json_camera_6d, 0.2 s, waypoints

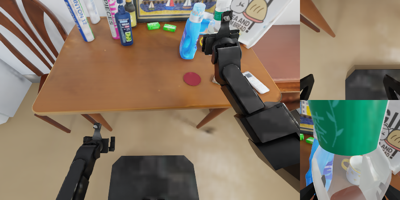R 274 -268 492, 17 -76 63, 96 -2 -28, 70. L -244 211 635, -2 2 100, 100 2 2, 99. Base. Camera 487, 0 -49 -87
{"right": {"position": [0.274, -0.268, 0.492], "rotation": [-0.228, -0.652, -0.723, 0.959, -0.022, -0.282], "gripper": 0.070}, "left": {"position": [-0.244, 0.211, 0.635], "rotation": [0.021, -1.000, 0.016, 1.000, 0.021, 0.018], "gripper": 0.099}, "base": [0.000, 0.000, 0.000]}

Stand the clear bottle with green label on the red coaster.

{"right": {"position": [0.252, -0.253, 0.487], "rotation": [-0.151, -0.648, -0.746, 0.979, 0.008, -0.205], "gripper": 0.060}, "left": {"position": [-0.244, 0.211, 0.635], "rotation": [0.022, -1.000, 0.017, 1.000, 0.022, 0.018], "gripper": 0.099}, "base": [0.000, 0.000, 0.000]}
